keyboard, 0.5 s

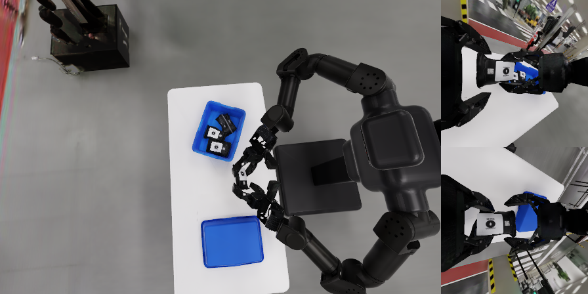R 90 1067 113, -43 68 -60, -81 -58 -8, 64. L 93 1072 76, -49 63 60, 82 57 7, 101. Camera 1282, 0 97 23, 100 0 0

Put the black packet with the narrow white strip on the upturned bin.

R> f1 w1 x21 L> a1 r2 x75
